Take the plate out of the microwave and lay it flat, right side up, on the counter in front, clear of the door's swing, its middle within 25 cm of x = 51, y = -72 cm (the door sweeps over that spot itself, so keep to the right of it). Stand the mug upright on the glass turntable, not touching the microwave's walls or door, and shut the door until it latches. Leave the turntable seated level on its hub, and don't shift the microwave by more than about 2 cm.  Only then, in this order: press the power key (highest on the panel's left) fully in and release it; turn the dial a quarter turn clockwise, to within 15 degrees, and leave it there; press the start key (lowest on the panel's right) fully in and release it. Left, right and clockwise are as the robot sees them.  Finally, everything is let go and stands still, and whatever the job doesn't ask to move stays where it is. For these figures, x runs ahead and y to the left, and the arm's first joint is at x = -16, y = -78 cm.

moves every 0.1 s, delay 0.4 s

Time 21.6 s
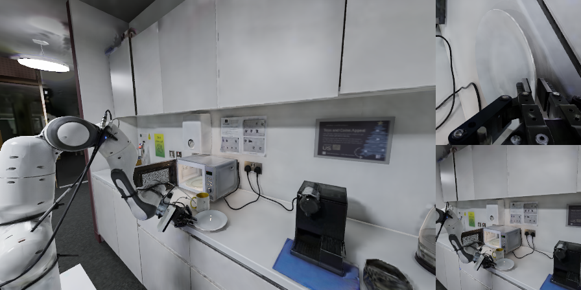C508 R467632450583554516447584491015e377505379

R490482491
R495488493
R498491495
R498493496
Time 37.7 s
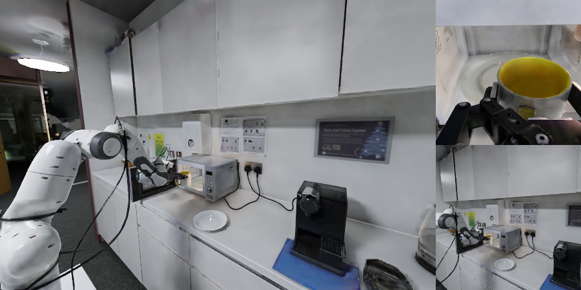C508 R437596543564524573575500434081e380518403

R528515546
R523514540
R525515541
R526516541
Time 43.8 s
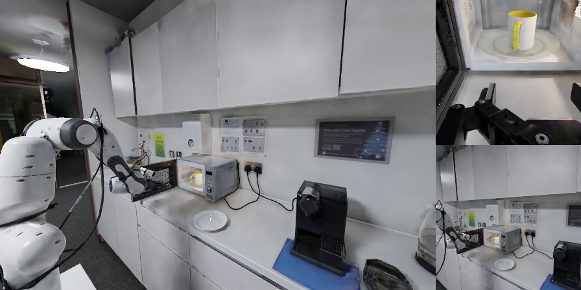C508 R409604516561528574578499437088e366506386

R489489481503502499500
R490489482504502499500
R490489482504501498500
R490490482504501498500
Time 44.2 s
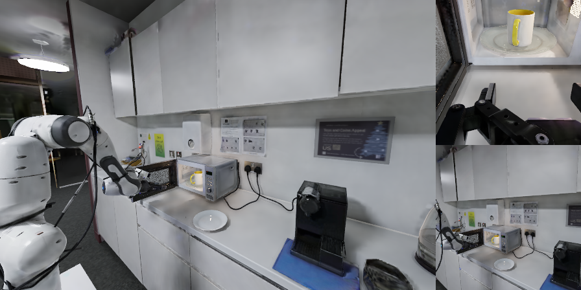C508 R405604512561528574577499437088e364504382

R491490484503501499500
R493489486503502499500
R495489489504502499500
R496489490503502499500
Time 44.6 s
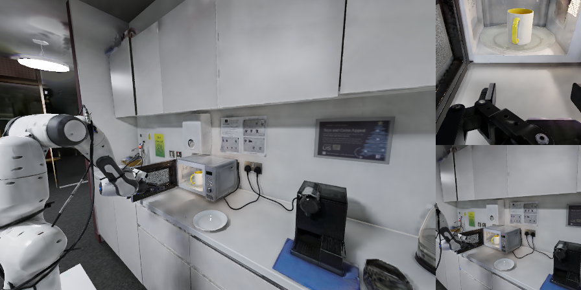C508 R403604509561528574577499437088e363503380

R496490491503501498500
R496490491503501498500
R497492492503501499500
R498494493
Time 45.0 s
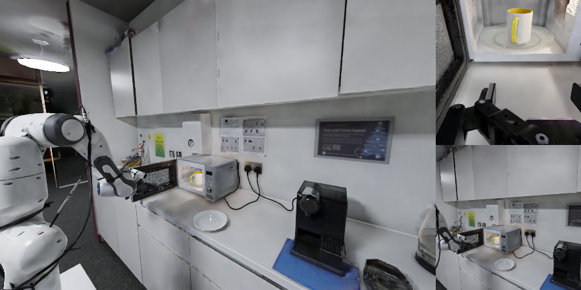C508 R402603508561528574577499436088e362503378

R500496496
R501498498
hold
R501502502
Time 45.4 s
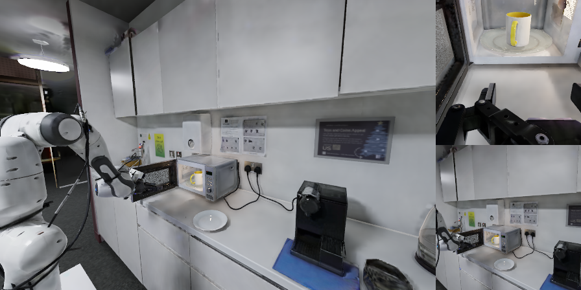C508 R401601506562525574577500436088e361502377

R501502502
R501502502
R501502502
R501502502
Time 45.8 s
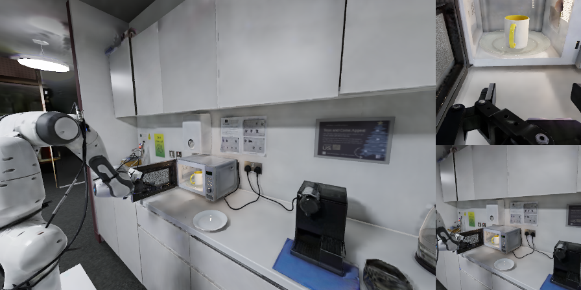C508 R401601505563524574576500435088e360502375

R501502502
R501502502
R501502502
R500502502
R500502502
R499502503
R500502503
R500501503
R500500502
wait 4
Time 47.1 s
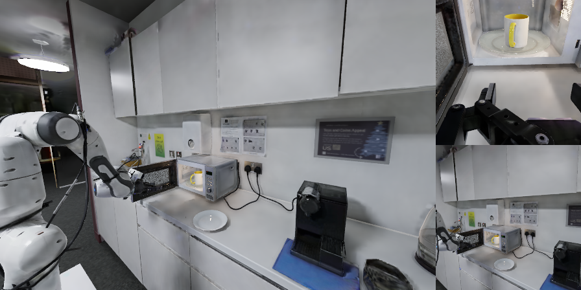C508 R401601505562525574576500435088e360502376

R488500495500501499460
R475500490501501499460
R463500484501502498460
R456499479501502496460
R454497475501503495460
